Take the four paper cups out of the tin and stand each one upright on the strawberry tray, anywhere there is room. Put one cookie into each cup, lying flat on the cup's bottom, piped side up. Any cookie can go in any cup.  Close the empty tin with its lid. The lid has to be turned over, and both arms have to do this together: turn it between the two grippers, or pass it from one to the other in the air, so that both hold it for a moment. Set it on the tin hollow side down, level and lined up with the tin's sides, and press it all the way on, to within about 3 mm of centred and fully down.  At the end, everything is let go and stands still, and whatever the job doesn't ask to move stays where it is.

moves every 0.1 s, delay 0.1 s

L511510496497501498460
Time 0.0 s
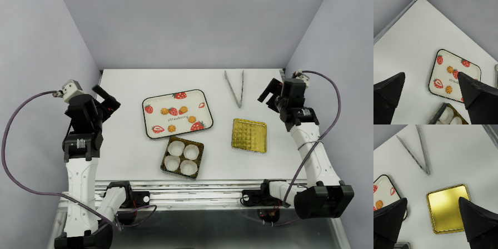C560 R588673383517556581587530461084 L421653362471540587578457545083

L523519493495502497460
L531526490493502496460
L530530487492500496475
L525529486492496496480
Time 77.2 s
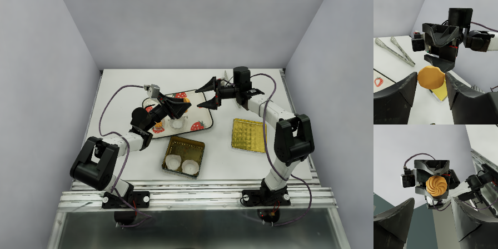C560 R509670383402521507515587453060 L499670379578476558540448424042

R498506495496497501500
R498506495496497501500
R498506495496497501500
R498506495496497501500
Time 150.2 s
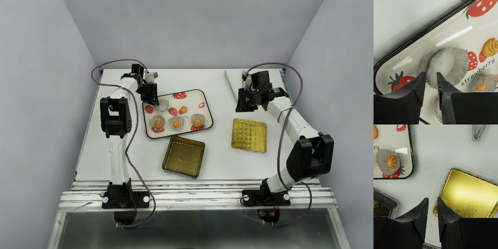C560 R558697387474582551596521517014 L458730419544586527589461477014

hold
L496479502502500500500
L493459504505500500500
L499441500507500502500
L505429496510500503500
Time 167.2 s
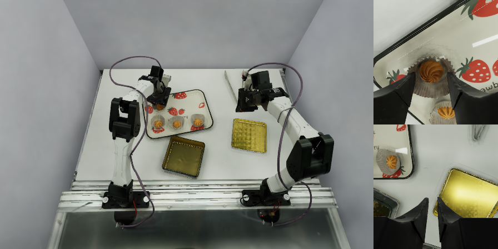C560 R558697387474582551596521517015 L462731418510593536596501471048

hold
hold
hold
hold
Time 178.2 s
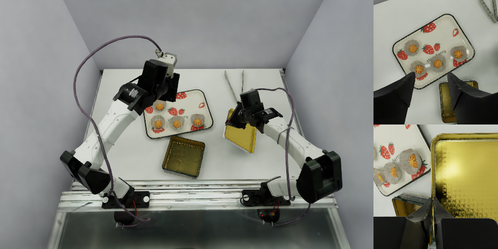C560 R545701373473579555582548471002 L480656381523558578596500472049

R484461504507502517499 L494471471510496492500
R483459505508502518499 L491468471510496490500
R482457505508502519499 L489469471510495489500
R481453505509503521499 L489471464510496489500
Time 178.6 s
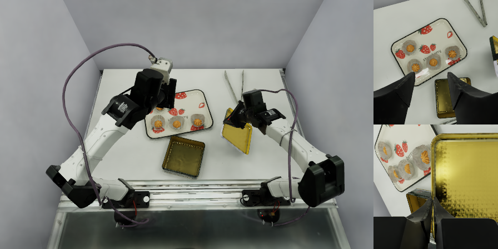C560 R542697372467576556576557468002 L480650372526551582596497471049

R484458504509502517499 L490475472509496491500
R483456504509502518499 L493478470509495489500
R482455503509502520499 L496486468508495489500
R481455502508502521499 L500493464506496489500
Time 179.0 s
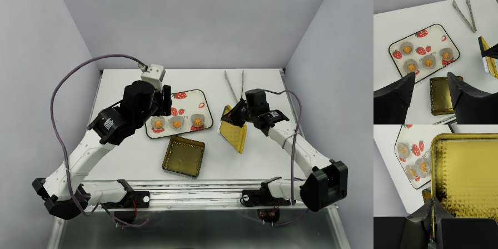C560 R539690373458569560565568466002 L479644360530542586595491471049

R480453500509502522499 L508499471504495492500
R479454499509502522499 L513505483503493494500
R479455498508502523499 L522516489500493497500
R483462498507501518499 L516516496500493499500
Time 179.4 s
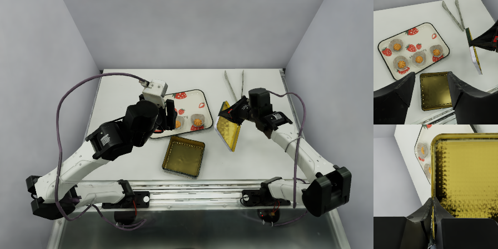C560 R535682373451559564551579466002 L484646350535538586594486468049

R482461497507500518499 L517517496500493499500
R482459497508500519499 L518516494501493499500
R480456496509501521499 L524519489501495499500
R483460496508500518499 L518515493501495499500
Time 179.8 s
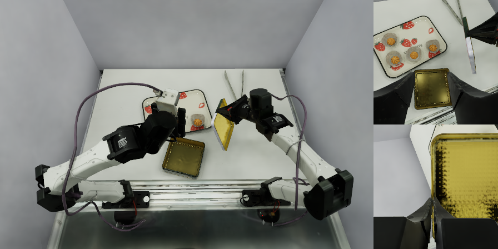C560 R532677373447553566540585465002 L491652347533540585594487470049

R483458496509500518499 L516516491502495500500
R483456496509501519499 L515514488503495499500
R482455495509501520499 L520516483504496499500
R485459495509500517499 L515515487503496500500
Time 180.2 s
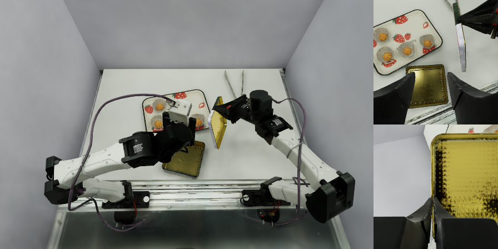C560 R528671372441543569525590466002 L500660342533542584594489468049

R488459497509501516499 L511512491504494500500
R491462498509502515499 L507508494504494499500
R491464497508502514499 L507506493504495499500
R493466497508502512499 L505507494504495500500
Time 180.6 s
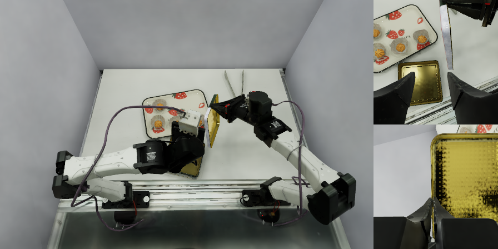C560 R524666372438535570514593467002 L506666337533542585594491468049

R494467498508502511499 L503505496504496500500
R496469498508501510499 L502504497504496500500
R496470497508501509499 L500503498504496500500
R497471497508501509499 L501502498504496500500
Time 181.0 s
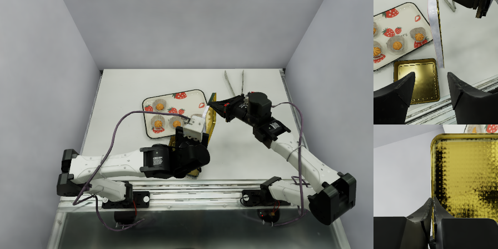C560 R523663372437530571508594467002 L508669335533541585594492468049

R496472496508501508499 L501502498504496500500
R496472496508501508499 L501502498503496500500
R497473496508501507499 L498501499503496500500
R498474497508501507499 L496499501503496500500
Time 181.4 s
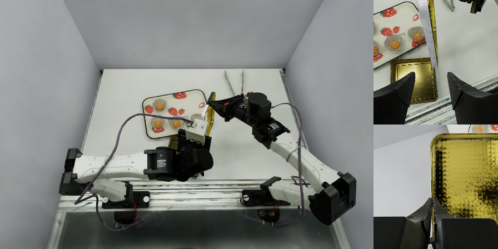C560 R522661372436528572504594467002 L510670333533541585594492468049

R500476497508500506499 L495498502503496501500
R500477496507500505499 L494497503503497501500
R500477496507500505499 L494498503503497501500
R500477496507500505499 L494497503503497501500
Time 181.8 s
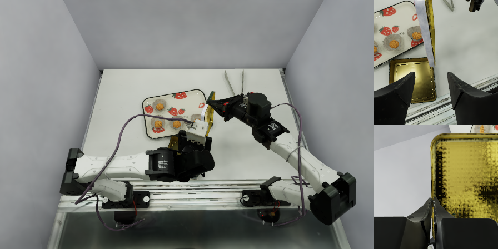C560 R521661372436527572503595468002 L511670333532540586594491468049

R499479496507500504499 L494498502503497501500
R499485498505500503499 L495498501502498501500
R499493500 L496500501
L497501500
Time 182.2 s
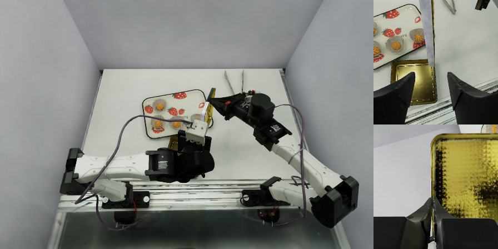C560 R521655371435519574499596474002 L510670334531538587595492470049

L498501500
R500502501 L498501500
R500502501
R500502501
